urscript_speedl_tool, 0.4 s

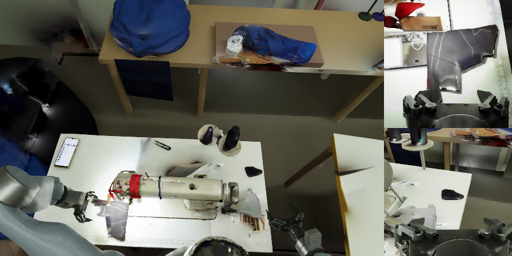R 386 1070 220, -20 59 78, 97 1 24, 103. L -400 1153 218, 25 97 -4, -15 0 -99, 85. Camera 1199, 2 87 49, 100 -2 0

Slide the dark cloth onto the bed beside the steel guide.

speedl(in_tool([0.000, 0.000, 0.000, 0.00, 0.00, 0.00]), a=5) # right
rq_move(0) # right
speedl(in_tool([-0.015, 0.088, -0.063, 0.13, 0.21, -0.39]), a=5) # left
rq_move(43) # left
